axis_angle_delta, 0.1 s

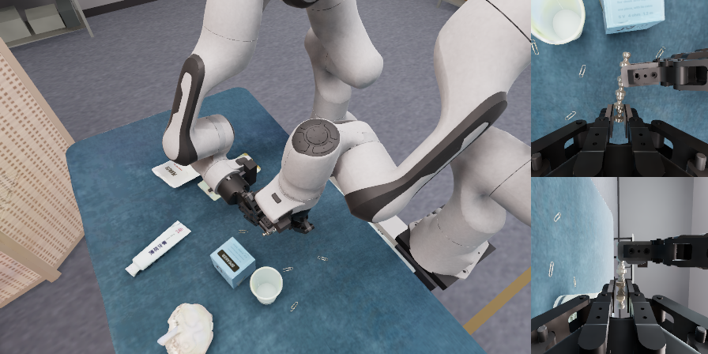R 393 2 139, -18 97 -14, 1 14 99, 12. L 345 23 153, -1 -14 -99, 7 -99 14, 12. Camera 581 306 795, -32 -53 -79, -86 52 0

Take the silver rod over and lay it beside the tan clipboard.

right position: -0.1 0.2 0.2; gripper: 0.0
left position: -0.1 0.0 0.0; rotation: 0.17 0.83 -0.53 0.1; gripper: 0.3
